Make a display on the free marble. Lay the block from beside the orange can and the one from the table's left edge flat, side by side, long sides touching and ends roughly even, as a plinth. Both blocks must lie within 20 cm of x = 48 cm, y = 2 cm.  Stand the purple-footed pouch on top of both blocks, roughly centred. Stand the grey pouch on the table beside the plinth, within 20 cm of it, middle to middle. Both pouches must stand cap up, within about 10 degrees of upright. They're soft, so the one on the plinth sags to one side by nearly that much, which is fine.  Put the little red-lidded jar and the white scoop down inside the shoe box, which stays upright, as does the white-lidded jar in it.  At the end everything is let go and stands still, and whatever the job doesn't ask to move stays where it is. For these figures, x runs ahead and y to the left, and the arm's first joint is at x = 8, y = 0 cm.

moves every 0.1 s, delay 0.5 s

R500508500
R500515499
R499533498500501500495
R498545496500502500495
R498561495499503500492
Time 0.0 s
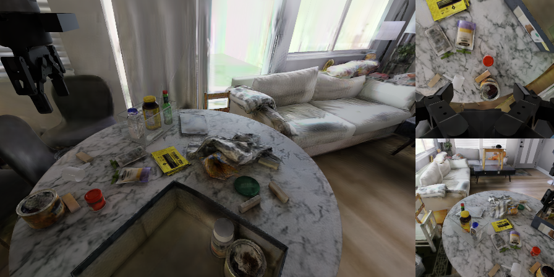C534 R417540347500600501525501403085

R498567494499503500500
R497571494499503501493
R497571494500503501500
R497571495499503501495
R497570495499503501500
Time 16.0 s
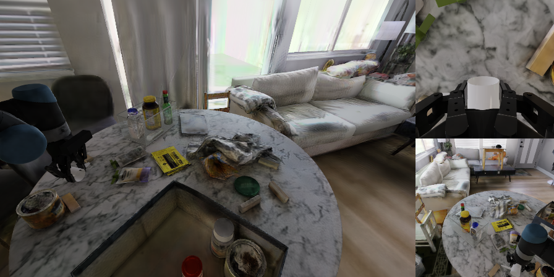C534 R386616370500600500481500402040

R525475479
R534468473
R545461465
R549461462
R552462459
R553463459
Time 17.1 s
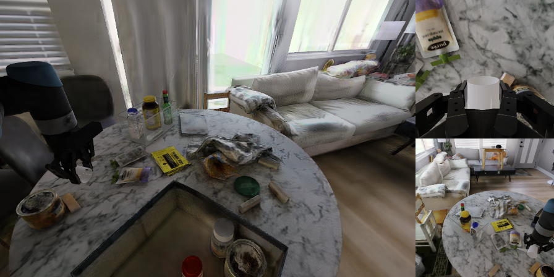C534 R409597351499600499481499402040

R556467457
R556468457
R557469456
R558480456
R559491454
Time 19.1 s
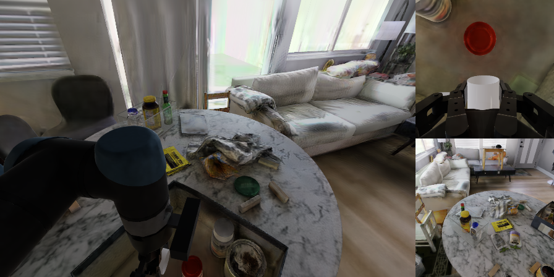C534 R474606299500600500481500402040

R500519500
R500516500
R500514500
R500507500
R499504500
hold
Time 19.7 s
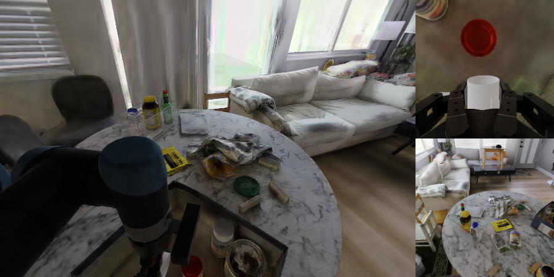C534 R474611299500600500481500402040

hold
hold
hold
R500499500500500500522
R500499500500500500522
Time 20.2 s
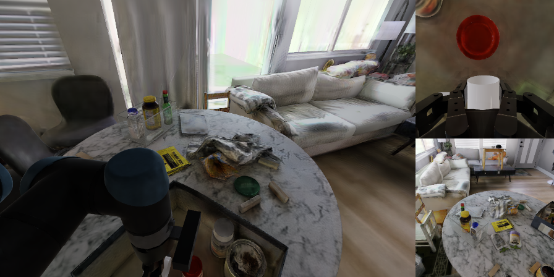C534 R474615299500600500481500402040

R500499500500500500522
R501498500500500500514
R501491500
R501484500
R501473500
R502467500
R502470500
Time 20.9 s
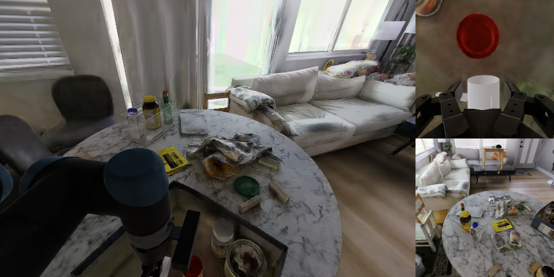C534 R474615299499600500481500402061

R502477500
R502489500
R502494500
R502498500
R501498500
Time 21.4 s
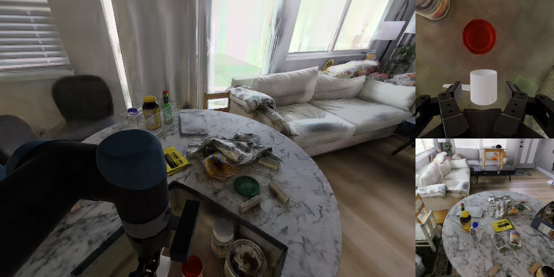C534 R473606299499600500481500402062

R501498500
R501498500
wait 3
R500490500500498499500
R500480501500495499500
R492463508500488500505
R485453516500482500505
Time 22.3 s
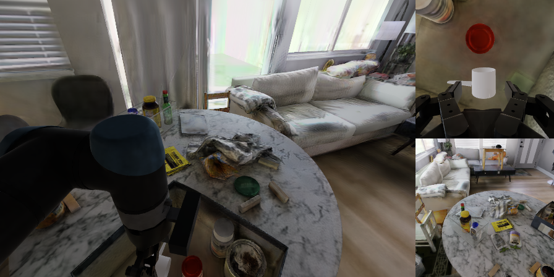C534 R474602299499600500481500402062

R468457532500478500507
R458468542500478499500
R449485551500481500505
R447494551500484500500
R445504552500485501500
R445507552500485501500
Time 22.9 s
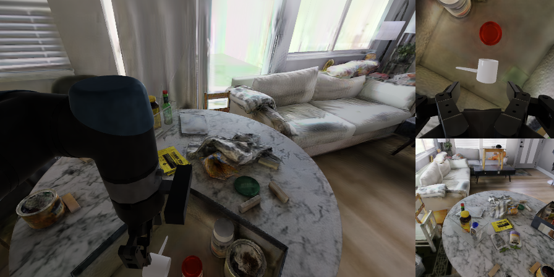C534 R470589303500600500497500400067

R445509552500484501500
R445510552500484500500
R445510552500484500506
R445510552500484500506
R445510551500484501508
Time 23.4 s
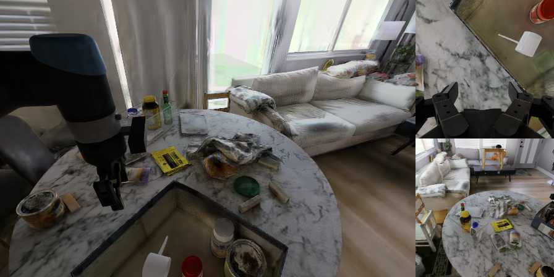C534 R448583326500600500526500403072

R445510551500484501500
R446511551500485501505
R446512552500486500500
R447515552500486500500
R447517552500486500500
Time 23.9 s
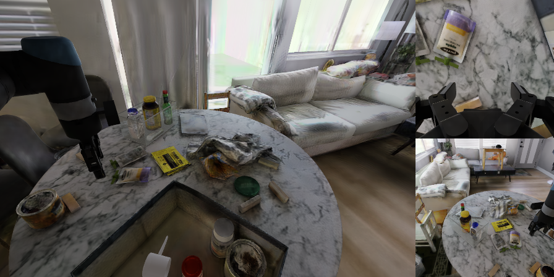C534 R423586350500600500549500413078

R449523550499484500500
R449527549499483500500
R456531543500483500500
R462531537500485501500
R475525525500489500500
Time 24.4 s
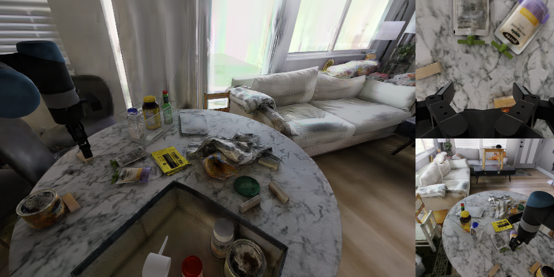C534 R399591374500600500568500427083

R483519517499493500500
R493510507500497500500
R497505503
hold
hold
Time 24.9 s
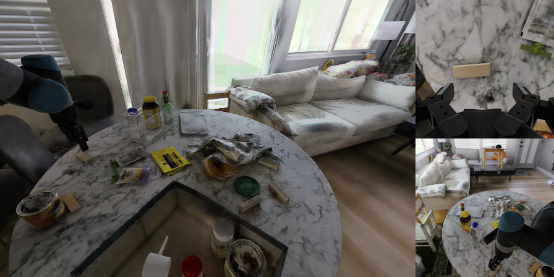C534 R379603394500600500584500446083

hold
hold
hold
hold
hold
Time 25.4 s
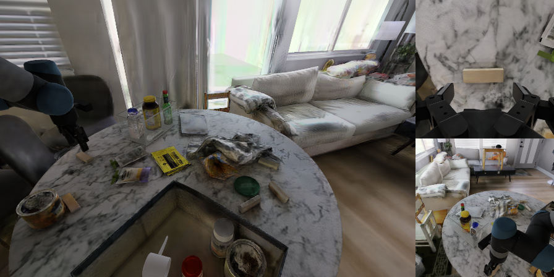C534 R376606397500600500587500450083

R500508499
R500515499500499500500
R499522499
R499524499500498500500
R499523499
R500521498
R499518498
R499516498
R499510499
R500505499
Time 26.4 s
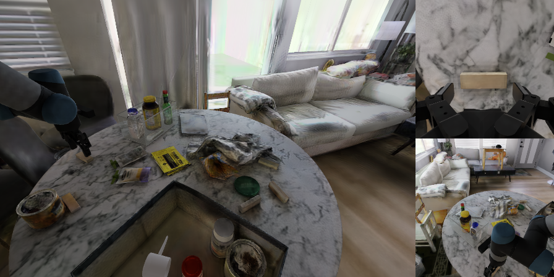C534 R376614398500600501587500451083

R499501498499500500460
R499499498499500500460
R500499499499500500460
R500498500500500500460
R500499500500500500460
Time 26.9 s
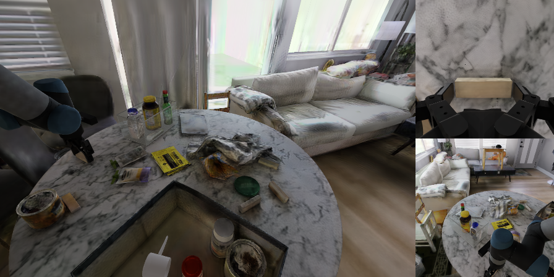C534 R376620398500600501588500452083

R500499500500500500460
hold
hold
R502490499
R503480497
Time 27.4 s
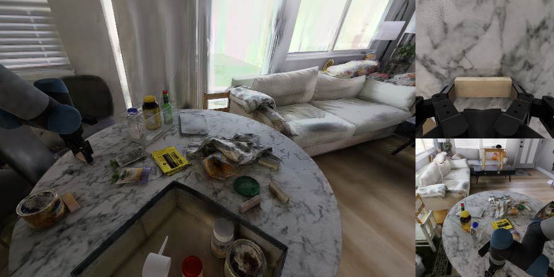C534 R376620397500600500588500452073

R516472484501502500490
R528470472501503500490
R542477458500504500490
R546484452500504500490
R549493447500504500490
R549496447500503500490
R549502447500503500490
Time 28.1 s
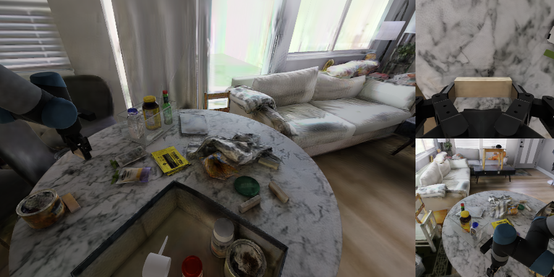C534 R379613393500600500587500451073

R549506447
R544512452500503500490
R539515458500503500490
R526515471500503500490
R517514480
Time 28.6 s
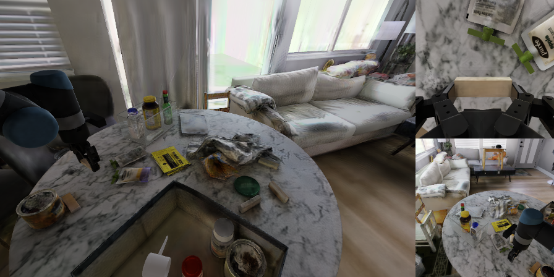C534 R400608371500600500584500446073

R506508491
R502504495
R499501499
R499501499
hold
